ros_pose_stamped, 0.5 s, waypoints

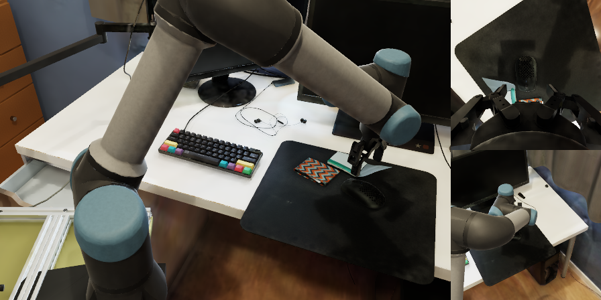R 336 -554 99, 0 0 -100, -61 79 0, 84. Camera -502 -176 785, 80 -2 -60, -2 -100 0
pose: {position: {x: 0.3360, y: -0.5537, z: 0.0992}, orientation: {x: -0.325, y: 0.946, z: -0.001, w: 0.001}}
gripper: {position: 0.0844}

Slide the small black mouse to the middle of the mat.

pose: {position: {x: 0.3240, y: -0.5646, z: 0.0209}, orientation: {x: -0.325, y: 0.946, z: -0.001, w: 0.001}}
gripper: {position: 0.0846}
